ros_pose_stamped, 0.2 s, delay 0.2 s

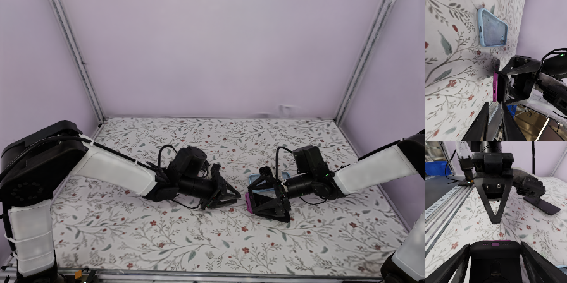R 228 -106 84, -6 93 -37, 100 7 0, 74. L 225 -48 90, 9 -87 -49, 7 -49 87, 22. Camera -178 3 643, 76 2 -64, 2 -100 -1
right_pose: {position: {x: 0.2281, y: -0.1062, z: 0.0842}, orientation: {x: -0.566, y: -0.604, z: -0.383, w: 0.410}}
right_gripper: {position: 0.0743}
left_pose: {position: {x: 0.2253, y: -0.0485, z: 0.0904}, orientation: {x: 0.861, y: 0.053, z: 0.023, w: 0.505}}
left_gripper: {position: 0.0217}

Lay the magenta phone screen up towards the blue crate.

right_pose: {position: {x: 0.2275, y: -0.1065, z: 0.0846}, orientation: {x: -0.566, y: -0.604, z: -0.382, w: 0.411}}
right_gripper: {position: 0.0337}
left_pose: {position: {x: 0.2254, y: -0.0544, z: 0.0833}, orientation: {x: 0.864, y: 0.052, z: 0.018, w: 0.501}}
left_gripper: {position: 0.0210}
